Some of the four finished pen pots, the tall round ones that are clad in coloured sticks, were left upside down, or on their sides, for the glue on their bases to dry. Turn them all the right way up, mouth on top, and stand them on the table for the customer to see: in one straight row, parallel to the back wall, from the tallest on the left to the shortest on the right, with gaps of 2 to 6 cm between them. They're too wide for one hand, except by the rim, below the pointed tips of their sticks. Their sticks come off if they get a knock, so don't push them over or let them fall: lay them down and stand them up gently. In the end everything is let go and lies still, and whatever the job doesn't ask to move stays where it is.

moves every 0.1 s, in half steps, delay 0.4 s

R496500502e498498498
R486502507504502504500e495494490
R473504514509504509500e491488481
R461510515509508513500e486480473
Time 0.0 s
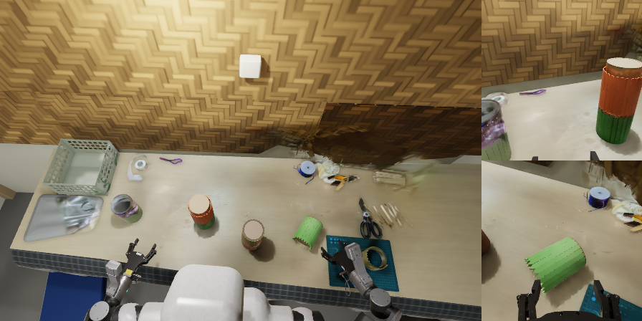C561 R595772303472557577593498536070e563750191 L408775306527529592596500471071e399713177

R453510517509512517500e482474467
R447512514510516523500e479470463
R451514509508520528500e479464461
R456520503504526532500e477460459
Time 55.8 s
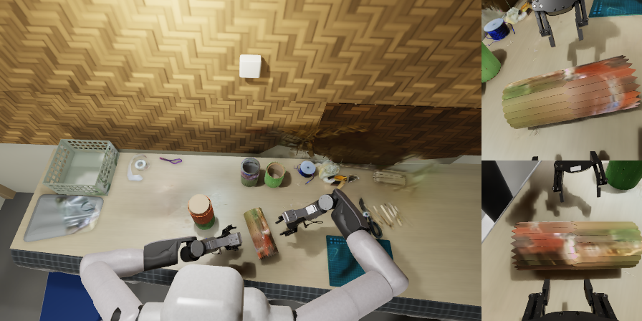C561 R547790323437575480470500595045e607706267 L501801318563569536526525407070e383734276

R506488500 L496498496
R504488500 L494500494502502500500
R504490498 L496498494504502500500
R506492498 L496500494
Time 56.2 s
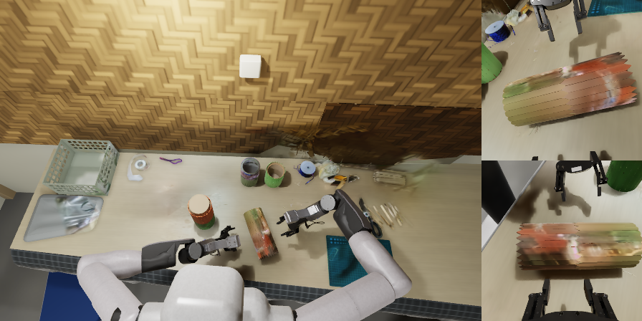C561 R548787322437575480470500596045e608704265 L499801317563568538524529407070e382733275

R506492498 L496498494502502500500
R504490498 L494498494504502500500
R504490498e502484500 L496498494
R504490498e502482500 L496500494502500502500
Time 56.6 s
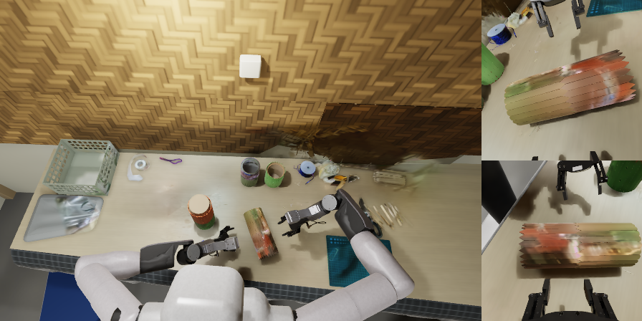C561 R549786322437575481470500596045e608703265 L498801317563567539524531408070e381732274

R504490500 L496500494504500502500
R502488500 L495500492
R504492498 L495500492
R502496498 L500500496
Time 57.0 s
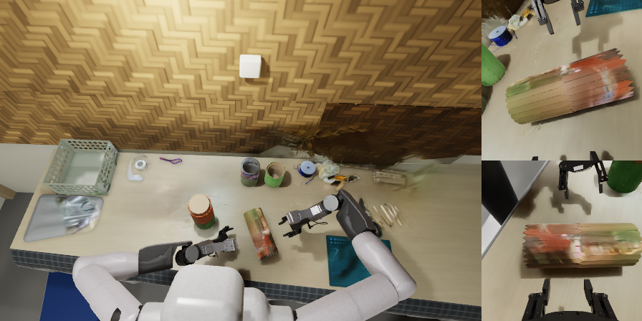C561 R550785321437575480470500596045e609701264 L497800317563566540523533409070e380732273

hold
hold
hold
hold
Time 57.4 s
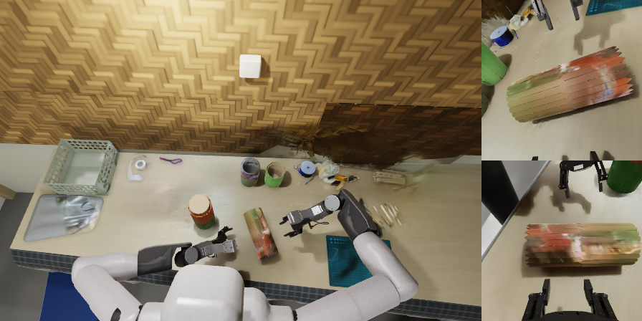C561 R550783321437575481470500596045e609700263 L496800316563566541523535409070e379731273

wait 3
R498500496496506502500 L488496497508504499500
R495502490494514504500 L478492494516506501500
R495506488494516506500 L467496492516504503500
R495506484492516507500 L469494492516504501500
R497506490494510504500 L478500496508502501500
R497506488494510504500 L478500496508500501500
R495504486494514504500 L476494496514502501500
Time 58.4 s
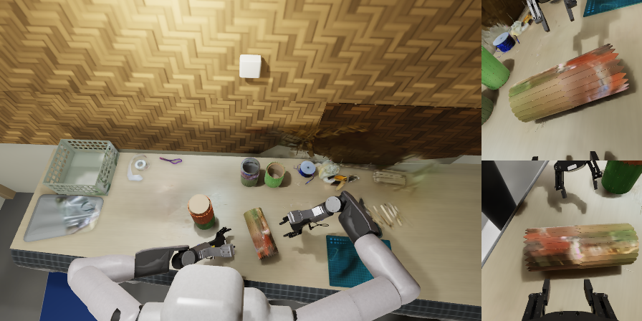C561 R549783320434573483476501597045e610700262 L494799315564563544520542411070e377730271

R497506482492516505500 L467496492516504503500
R495506482492516507500 L468496494516504503500
R497506488494510504500 L478500496508502501500
R499504486494510504500 L478500497508502501500
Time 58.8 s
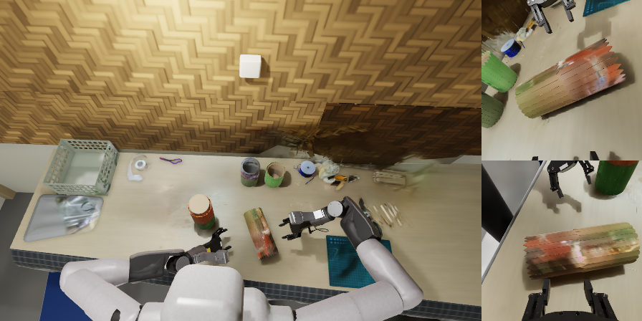C561 R548783318430570486485505599045e611700258 L489797315565558549518550416070e374727268

R497504486494514506500 L474494500514502501500
R499506480492516507500 L466498498516502503500
R499506478492514505500 L466500496516504503500
R499504486496510502500 L474502498508502503500
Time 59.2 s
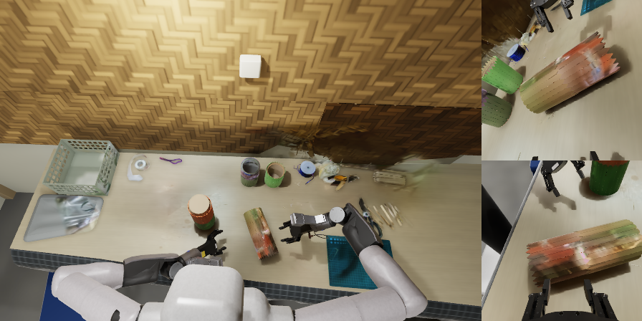C561 R547784315426566490495509599045e612700253 L484796314566553553515560421070e371723264

R497504486496510504500 L474502500508500503500
R497504484492514507500 L472496502516502501500
R499506478490516507500 L466500500516504503500
R499506478492516507500 L464502500514504503500
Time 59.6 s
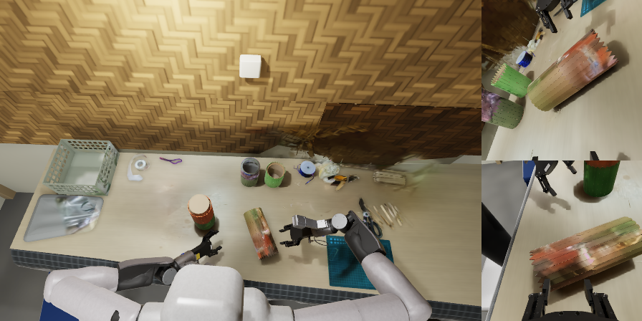C561 R547784312423564495504513599045e613700249 L479795313567548557513568427070e368720261

R499504484496510504500 L476500504508502501500
R499504484494510502500 L474502504510500503500
R499504484492514505500 L470496504516502503500
R499506478492516507500 L464500502516502503500
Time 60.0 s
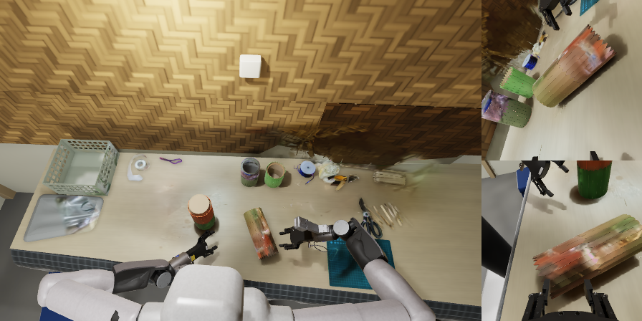C561 R546784309420560500513517598045e614700245 L475793313569542559511575435070e367718259

R499506478492516507500 L464500504516504503500
R498504476492516507500 L466500506516504503500
R499504478492516507500 L464500508516502505500
R498506476492518507500 L464498506516502503500
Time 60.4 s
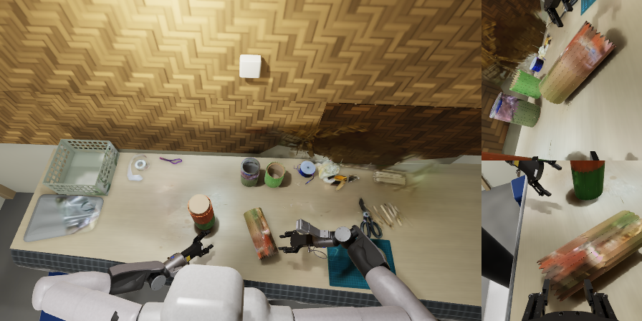C561 R546785306418557506522522595045e614699240 L470791313570535562509582444070e366716257

R497506478492516507500 L466498506516504503500
R497506478492516507500 L466500508516504503500
R497506480492516507500 L467498512518502503500
R496506476490518507500 L467498512518502505500
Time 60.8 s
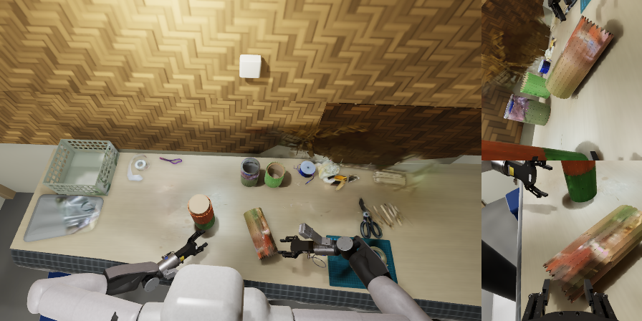C561 R545785303416554512531527591045e615698235 L465790314572529564507588453070e365715255

R497504478492516507500 L471500510516504503500
R497506478492516507500 L469498512516504503500
R497506482492516507500 L469498514518504503500
R495506480490516507500 L471496516518504503500
